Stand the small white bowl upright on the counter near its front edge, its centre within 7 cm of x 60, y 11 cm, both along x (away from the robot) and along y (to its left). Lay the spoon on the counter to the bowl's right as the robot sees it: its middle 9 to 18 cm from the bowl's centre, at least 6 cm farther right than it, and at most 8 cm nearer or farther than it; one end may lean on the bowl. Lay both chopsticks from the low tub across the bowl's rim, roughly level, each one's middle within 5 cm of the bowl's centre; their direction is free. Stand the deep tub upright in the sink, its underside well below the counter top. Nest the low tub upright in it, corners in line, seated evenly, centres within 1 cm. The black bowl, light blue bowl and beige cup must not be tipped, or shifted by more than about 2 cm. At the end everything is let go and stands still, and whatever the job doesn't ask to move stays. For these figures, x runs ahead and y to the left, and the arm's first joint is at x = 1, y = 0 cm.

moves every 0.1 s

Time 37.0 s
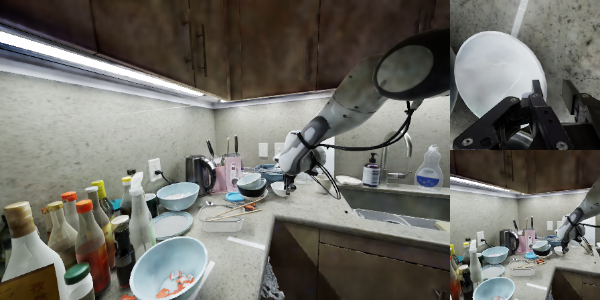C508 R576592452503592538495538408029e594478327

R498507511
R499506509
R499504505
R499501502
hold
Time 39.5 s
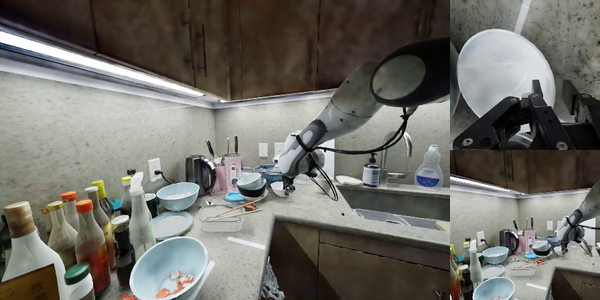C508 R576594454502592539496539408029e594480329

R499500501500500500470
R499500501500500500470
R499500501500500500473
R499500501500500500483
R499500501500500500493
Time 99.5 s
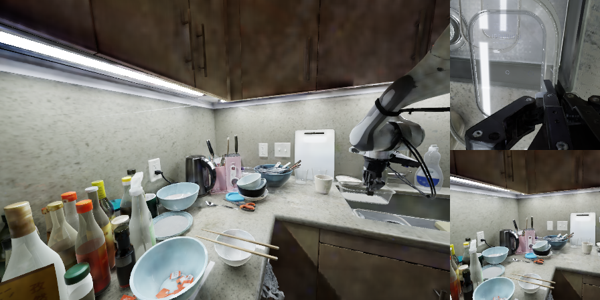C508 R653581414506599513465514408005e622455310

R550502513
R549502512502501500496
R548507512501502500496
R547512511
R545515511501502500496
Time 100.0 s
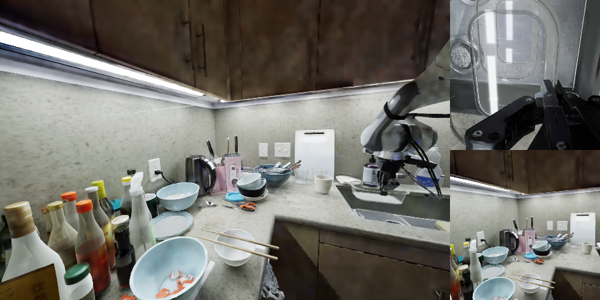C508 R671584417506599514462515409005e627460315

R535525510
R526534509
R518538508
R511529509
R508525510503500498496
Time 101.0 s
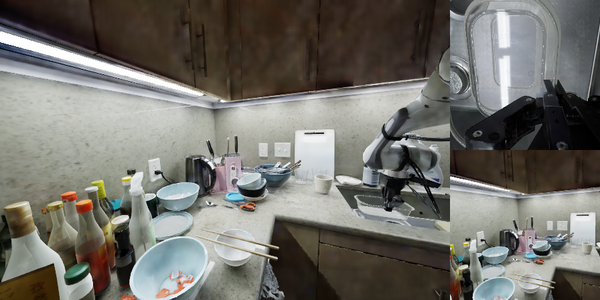C508 R679604418505599511460513409005e632472325

R506507506503499499496
R505506506503499499496
R505506506504499498496
R505506506504500498496
R505504505504500499496
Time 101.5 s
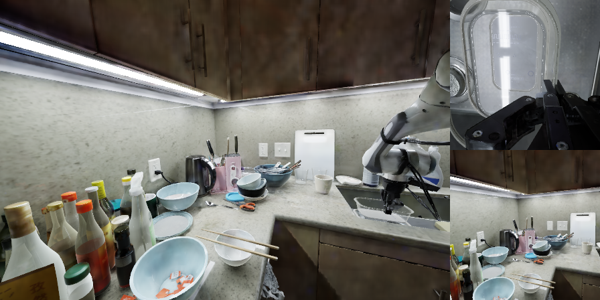C508 R679608418505599512461513409005e633474327

R505501505503500499496
R505498505503500499496
R505496505503500498496
R505496504503500499496
R505497504503500499496
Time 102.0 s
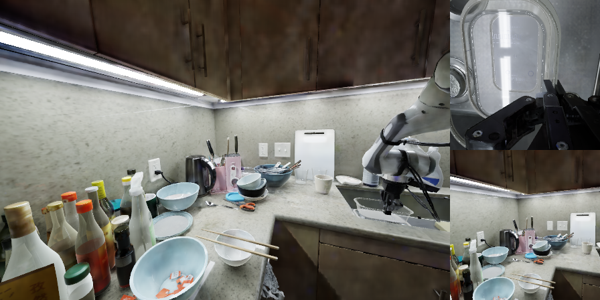C508 R679608419506599512461513409005e633474327

R504497503503500499496
R503498502
hold
hold
R498500498
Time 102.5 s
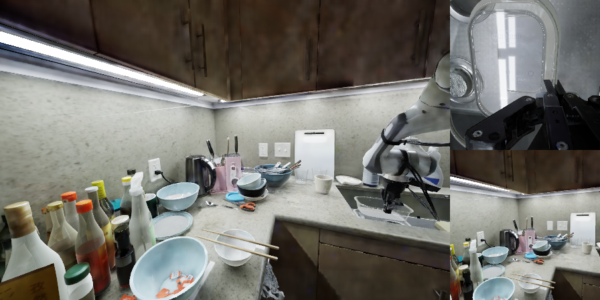C508 R680607420506599515461516409005e633474327

R499501497
R499500497
R499500498
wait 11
R500502499
R500505499
R500510499
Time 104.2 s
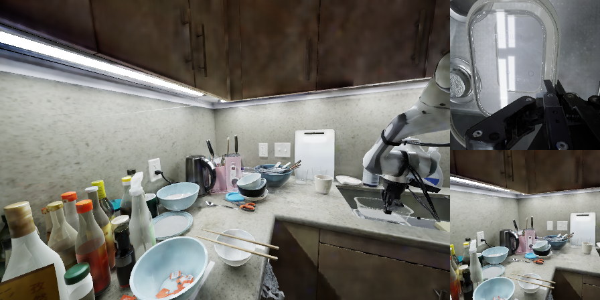C508 R680608419506599515461516409005e633474327

R500513500
R501516501
R502519502
R503522503
R503524503
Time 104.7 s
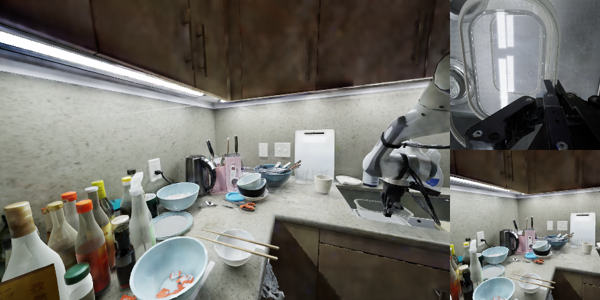C508 R679611418506599514461516409005e634475328

R504524504
R504523505
R504521506
R504517506
R504516507
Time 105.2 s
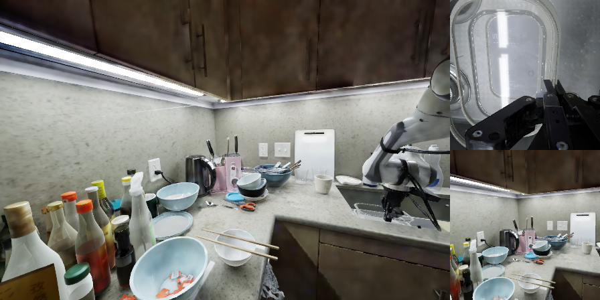C508 R679616418506599514460516409005e634478330

R504517508
R504518508
R504519508
R505517507
R505514507
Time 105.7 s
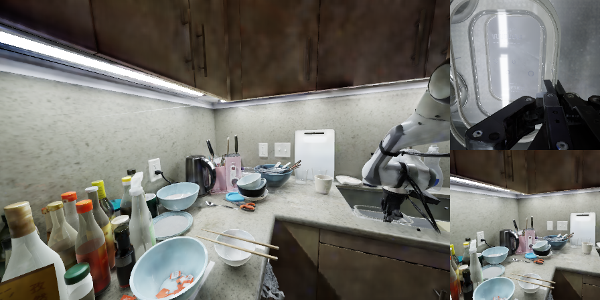C508 R679619418506599514460516409005e635480331

R505511507
R504509508
R504509508
R503508507
R502507505
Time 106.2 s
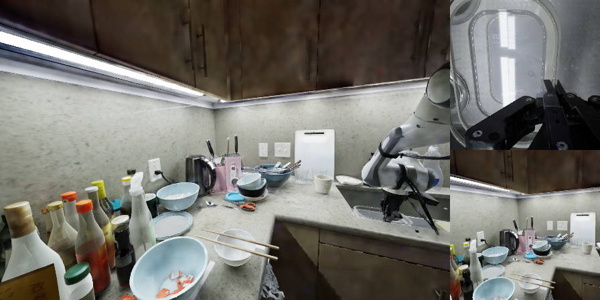C508 R680621419506599515461516409005e635482332

R501504503
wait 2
R499501498
R499501497
R499501497
R499501497
R499501497
R499501497
R499501497
R499501497
R499501497
R499501497
R499501497
R499501498
R499501498
R499501498
R499501498
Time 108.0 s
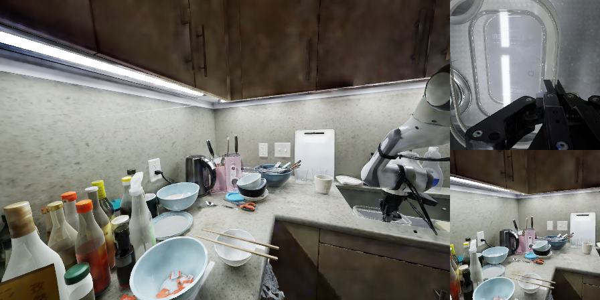C508 R680621420507599515461516410005e635483332

R499501498499500500519
R499501498499500500519
R499500498499500500518
R500500499500500500509
R501498501
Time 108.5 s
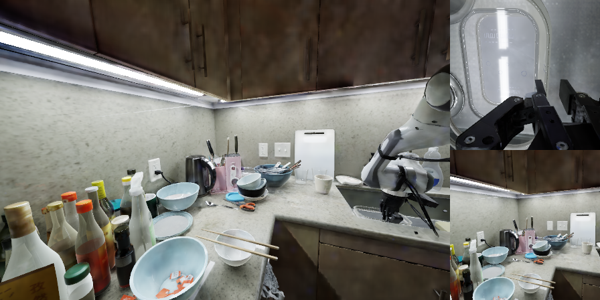C508 R679623418506599513461514409024e635483332

R502495505
R503494506
R503494506
R502494505
R502495504
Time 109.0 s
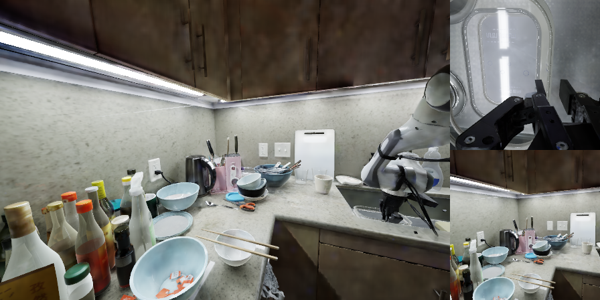C508 R680622419506599514461515409024e635483332

R502496503
R501478501
R500460500
R500444498
R498435493
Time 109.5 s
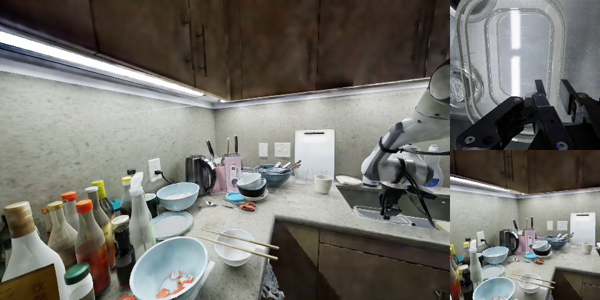C508 R681612423506598517461519410024e635478329

R496432488497499500500
R494434485496499500500
R493436484496500500500
R494439484496501500500
R495440484496502499500
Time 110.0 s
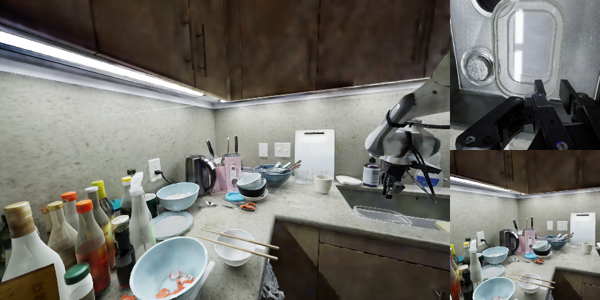C508 R681587423506598518463519409024e632466320

R495440485496502499500
R495440485496503499500
R495440486496503500500
R496459487496503500500
R497477489496503499500
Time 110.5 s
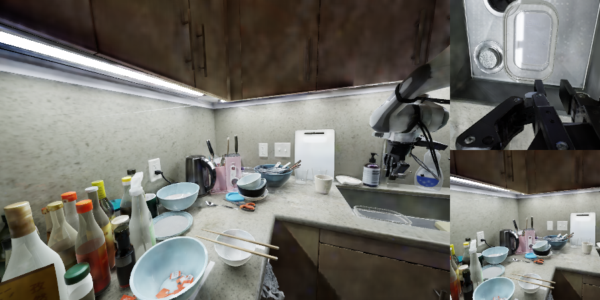C508 R680565422505598518464519409024e629457311

R498494492496503499500
R499504493496504499500
R499506493496504499500
R499506494496503499500
R500504496497503499500
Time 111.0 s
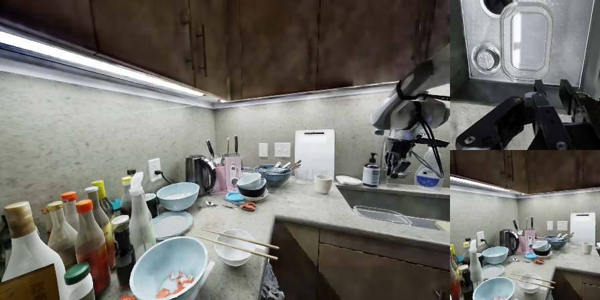C508 R680564420506599516462517409024e629456310

R500503498
R501502500
hold
hold
hold
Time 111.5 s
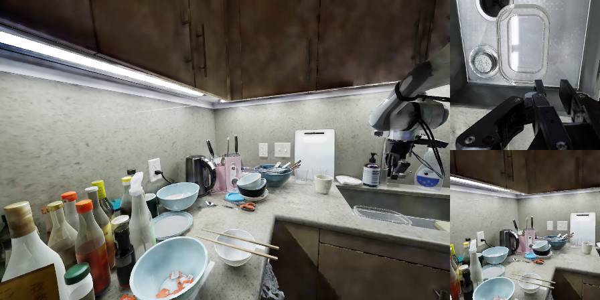C508 R680565420506599514461516409024e628456310

hold
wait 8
R488485501
R476470502501499501500
R462471503502498502500
R451477501502498502500
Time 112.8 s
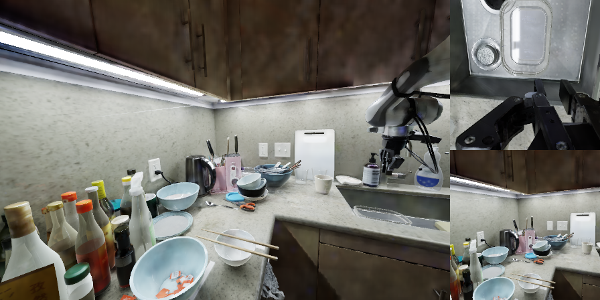C508 R674560422506599515462516409024e627456309

R448487497502499503500
R447496494502499503500
R448501492502499503500
R450502493503499502500
R451502494504499502500
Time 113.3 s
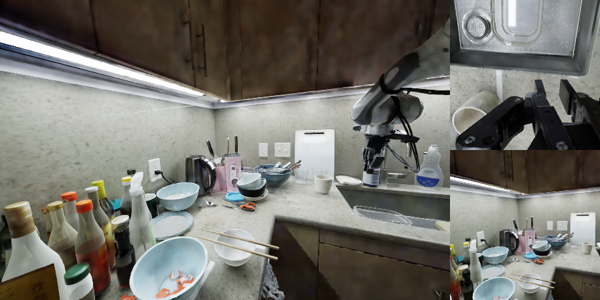C508 R655559424502599515463515408024e622454307

R450501495505499502500
R451501495505499502500
R451500496505499502500
R451500496505499502500
R452500496505500503500
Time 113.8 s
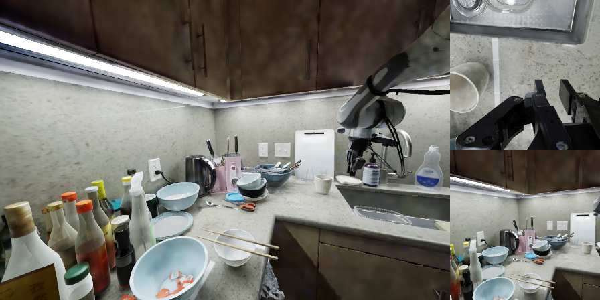C508 R637561425500598518465516408024e618453305

R452500496505500503500
R451500496505500503500
R452500496505499503500
R451500496505499503500
R451500496505500503500
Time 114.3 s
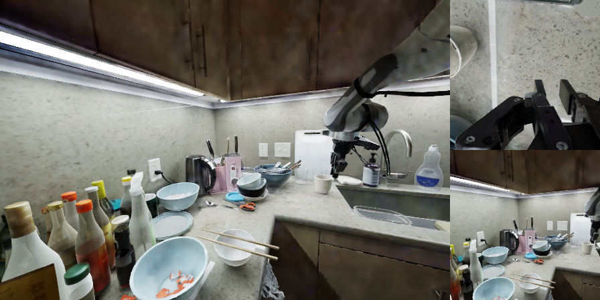C508 R619563427497598520467518407024e615452305

R452500496505500503500
R452501497505500504500
R452501497504500504500
R453502498504500504500
R453503500504500504500
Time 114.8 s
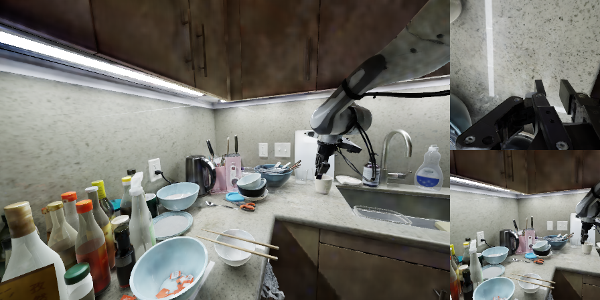C508 R600564427494597522468519407024e611453305

R452504501505500504500
R453506502505500503500
R452507503504500503500
R452507504504500503500
R453506506504499503500
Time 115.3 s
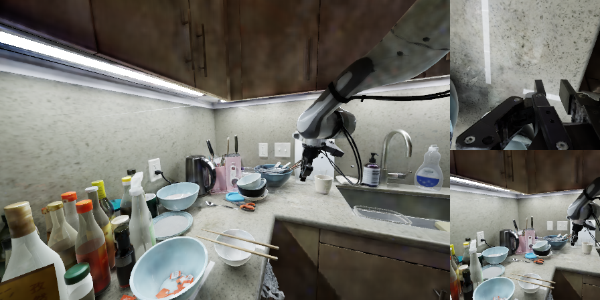C508 R582566427491597524469520407024e606454306

R453505508505499503500
R453505509505499504500
R454505509504500503500
R453505509504500503500
R452505510504500503500
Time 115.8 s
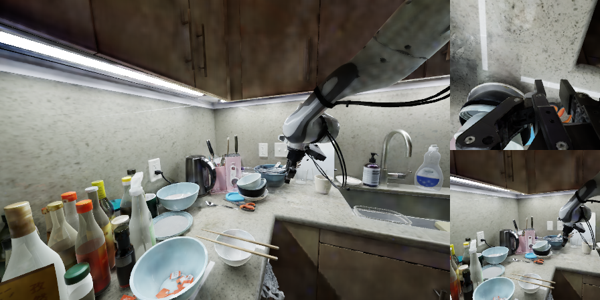C508 R564568428487596526470521407024e602456308

R452505510505499503500
R452505510505499503500
R453505510504499503500
R454505510504500503500
R453505511504500503500
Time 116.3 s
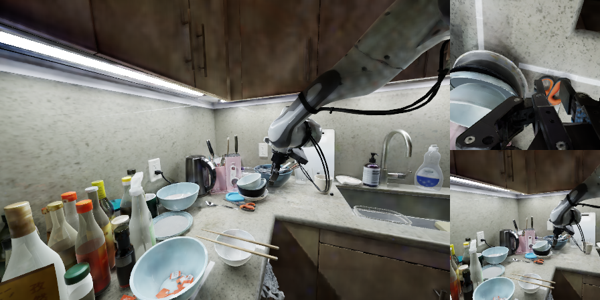C508 R546569429484595528471523407024e596460311

R452505511505500503500
R452505511505499503500
R451506511505499503500
R451506511504499503500
R451505512504499503500
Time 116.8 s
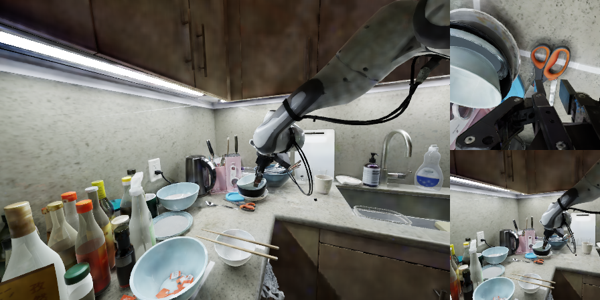C508 R528571430481593530472524407024e589466314

R451505512504499503500
R450505512504499503500
R451505512504499503500
R450506512504499503500
R451506511504500503500
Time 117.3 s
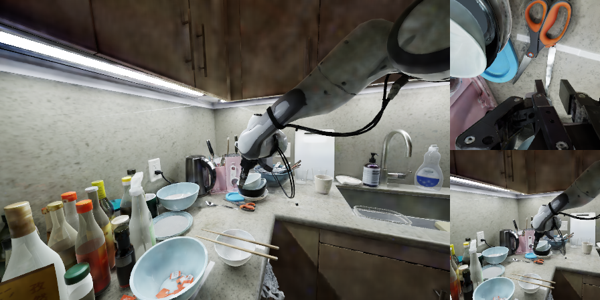C508 R510573432477592532473526407024e582473317

R454506511504500503500
R466504510503500502500
R471503510503500502500
R476502510
R479501509
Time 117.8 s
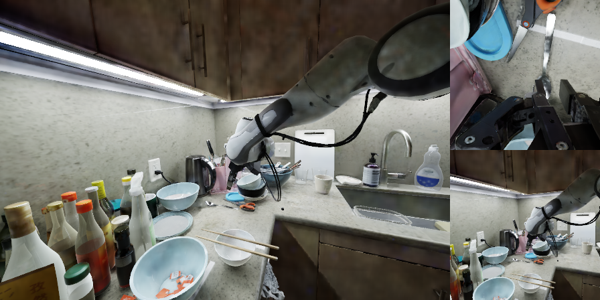C508 R497575433474590534473527408024e577479319

R481502508502500501500
R484502506
R487502506
R489501505
R490500505
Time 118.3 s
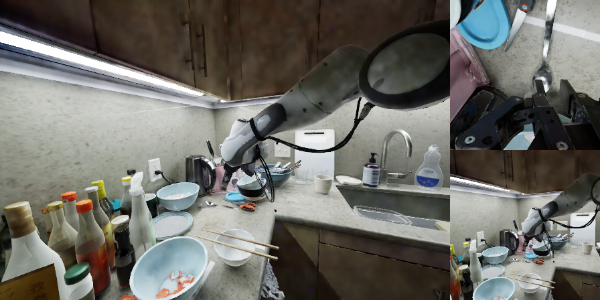C508 R492576434473590535473528408024e574484321

R490500504
R491501504
R494501504
R497501503
R499500503
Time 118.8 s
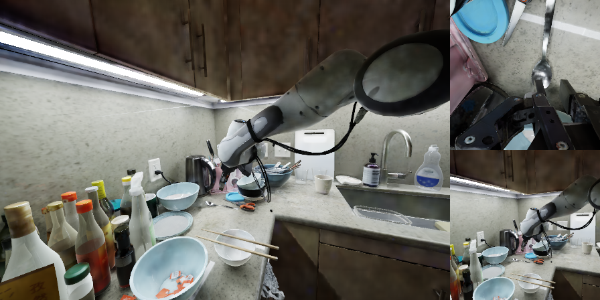C508 R489576435473590535473528408024e573486321

R500500503
R501499502
R501499502
hold
hold
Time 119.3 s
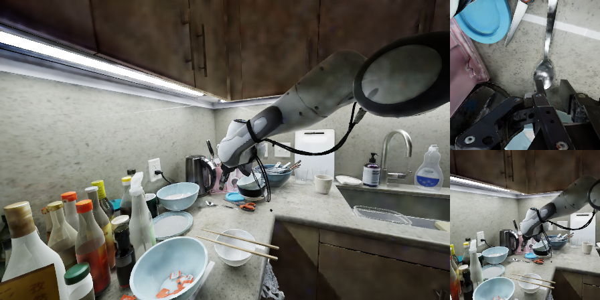C508 R489575435473590536473529408024e573486321

hold
hold
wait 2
R499515503
R497530505
R496540507
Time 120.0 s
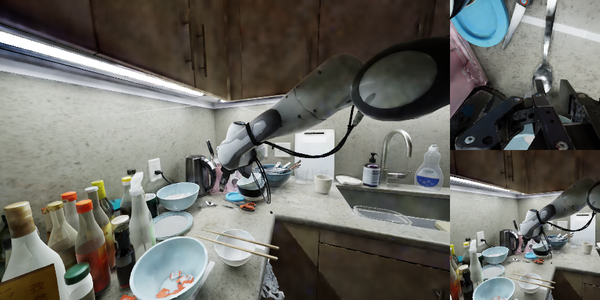C508 R489580435474590535473528408024e572488322

R493546511
R491543514502499502500
R490536516503499503500
R491527515503499503500
R491520515503499503500
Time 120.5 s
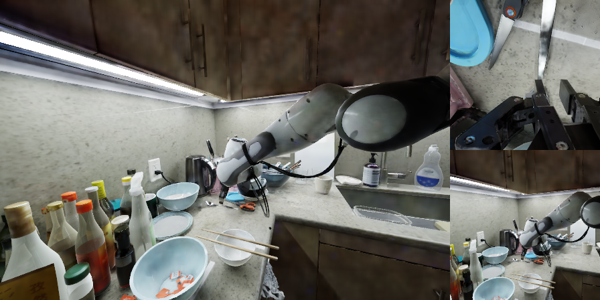C508 R488595437475591534474527407024e570500325

R491514515503500503500
R492511514503500503500
R493509513502500502500
R495509511
R496506509
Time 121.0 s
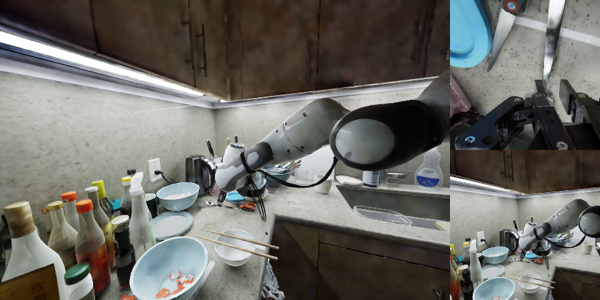C508 R485600440474590535474529408024e568508327

R497507508
R498507508
R498507507
R499505506
R500503505
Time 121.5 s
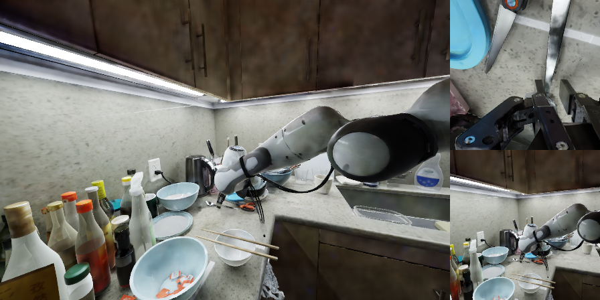C508 R484603441474590536474529408024e568512327

R501500505
R501500504
R502500503
R501500502
hold
